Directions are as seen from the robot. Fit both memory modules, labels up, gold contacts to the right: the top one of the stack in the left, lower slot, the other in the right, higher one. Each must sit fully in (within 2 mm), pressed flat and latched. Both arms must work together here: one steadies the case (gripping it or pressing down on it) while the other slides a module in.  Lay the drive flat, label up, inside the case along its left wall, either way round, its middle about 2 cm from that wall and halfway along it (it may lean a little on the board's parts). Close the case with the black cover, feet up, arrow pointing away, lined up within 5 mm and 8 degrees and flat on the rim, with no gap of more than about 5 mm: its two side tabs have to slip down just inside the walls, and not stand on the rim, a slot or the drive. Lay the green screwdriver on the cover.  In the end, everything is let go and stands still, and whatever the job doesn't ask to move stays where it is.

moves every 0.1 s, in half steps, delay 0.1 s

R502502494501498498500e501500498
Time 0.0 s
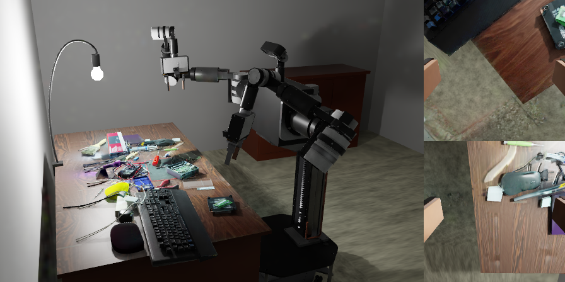C520 R451625795503600501405503468075e441618841 L515638579474596493534516593074e590595530

R506508479498492495500e500500494
R513514458497484490500e498500487
R523522438497478484500e499498480
R531528422495474479500e498498476
R538534412492472476500e499498472
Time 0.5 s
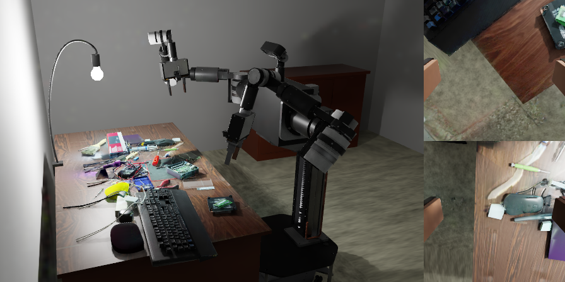C520 R456630781516599498413513453075e441618837 L515638579474596493534516593074e590595530

R544540401491470471500e498498470
R551546395490472469500e500494466
R553550389488476470500e500494464
R551554389486480469500e501492462
R547560387485486471500e502490460
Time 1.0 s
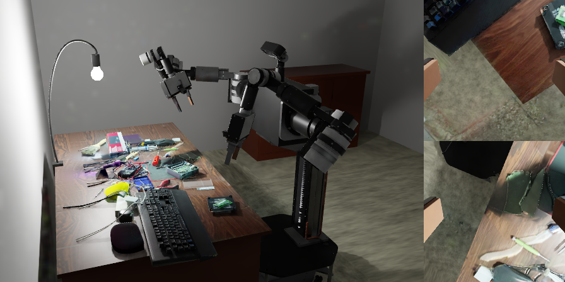C520 R468641753542591494432527432075e441616829 L515638579474596493534516593074e590595530

R536566388485492476500e502488458
R523570389484498479500e504486459
R508576395484504486500e505486462
R491582403486508493500e505486462
R473586411485510499500e507484462
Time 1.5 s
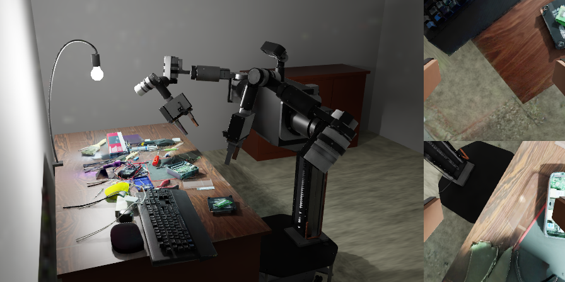C520 R475661722559578480439526425075e442613819 L515638579474596493534516593074e590595530

R457586420487514506500e507482464
R444582433488514510500e508482467
R435574445489512513500e506484470
R430566458492512516500e508486473
R435554468494510517500e506486479
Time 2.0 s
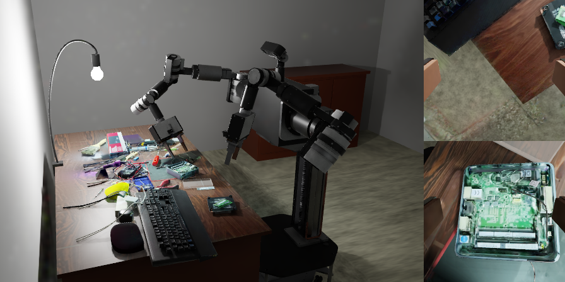C520 R458684700547579461428509432075e444609810 L515638579474596493534516593074e590595530

R442542477495508515500e506488483
R457528484495506513500e504492489
R475514493499504508500e502496494
R492504499e501498496
hold
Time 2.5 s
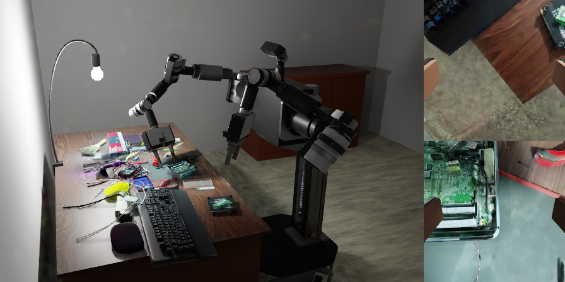C520 R448691697537582456424500435075e444607806 L515638579474596493534516593074e589595530

hold
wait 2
L484522514501504496500e483498505
L451578546503512486500e443492522
L426646580503520475500e398490542
L428696597502524471500e370500559
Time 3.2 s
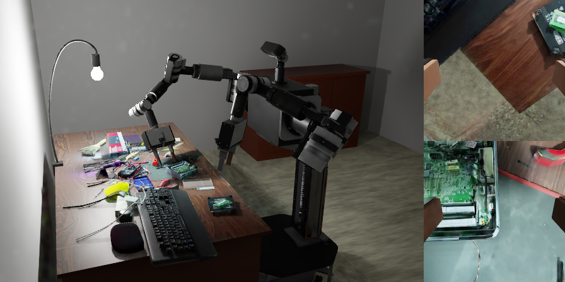C520 R448691697537582456424500435075e445607806 L507650587481598497541511590074e581595533

L452712591502524471500e372512566
L479688571502520477500e393520561
L496620541499514485500e434518542
L503544514498506493500e475508516
L501508503
